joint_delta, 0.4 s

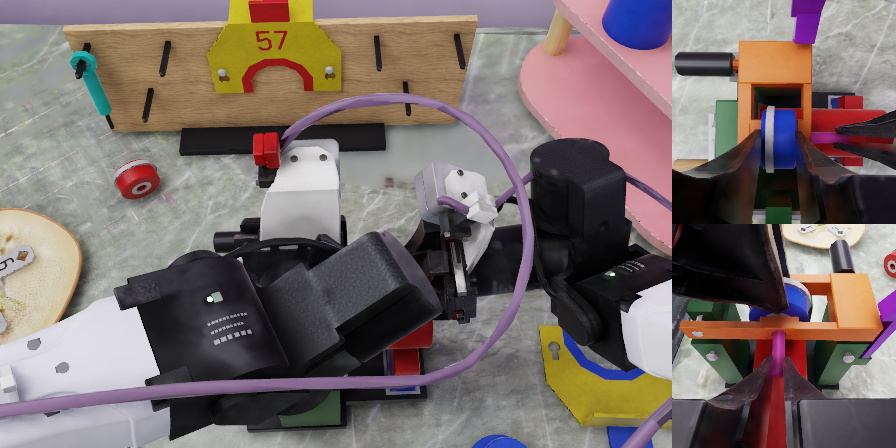R joints 22 86 41 18 -69 -25, 253 -37 164, -5 99 -16, 100 5 1, 9. L joints -64 92 78 -48 -45 -55, 249 24 188, 78 2 -63, 4 -100 2, 28. Camera 5 -10 706, 51 1 -86, 1 -100 -1

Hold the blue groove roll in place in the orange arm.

R528510501543531522491 L500500500502497500488
